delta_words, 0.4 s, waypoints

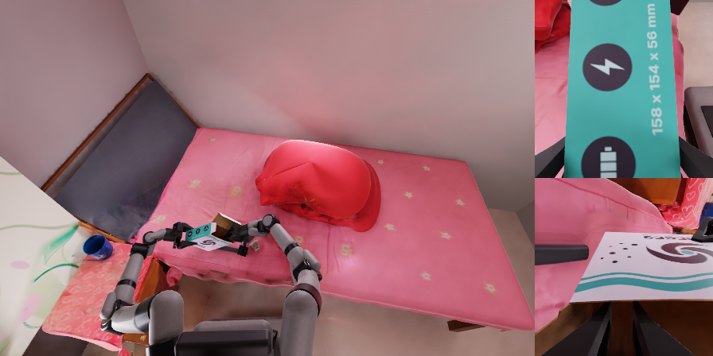R -170 1094 496, -83 56 -4, -55 -83 -12, 16. L -310 1070 484, 93 37 8, 5 7 -100, 57. Camera 1214, 2 79 62, 100 -2 0

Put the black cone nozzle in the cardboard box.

R right 63 up 38 away 2 tipaway 1 tipright 1 open 1 L right 0 tipaway 0 close 4
